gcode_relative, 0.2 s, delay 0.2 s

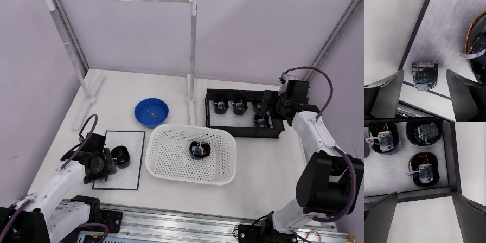R 438 -333 168, 72 -5 -69, -6 -100 0, 78. L 163 319 29, 32 20 -93, 49 -87 -2, 65. Camera -128 1 874, 56 3 -83, 9 -100 3

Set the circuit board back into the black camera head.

T1 G91 G1 X0.0 Y0.0 Z0.0 A0.0 B0.0 C0.0 S76.7
T2 G91 G1 X0.0 Y0.0 Z0.0 A0.0 B0.0 C0.0 S59.6
